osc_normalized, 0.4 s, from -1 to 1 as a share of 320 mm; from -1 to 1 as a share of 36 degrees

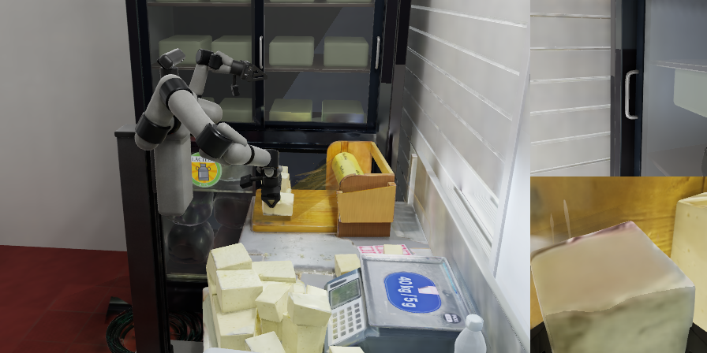R 326 51 112, -1 46 -89, -3 89 46, 62. L 245 435 494, 90 33 -29, -35 94 -1, 89. Camera 498 -1750 857, -10 93 -34, 99 11 0

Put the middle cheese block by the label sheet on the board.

[0.002, -0.001, -0.001, 0.000, 0.000, 0.000, 0.02, 0.000, 0.000, 0.000, 0.000, 0.000, 0.000, -0.98]
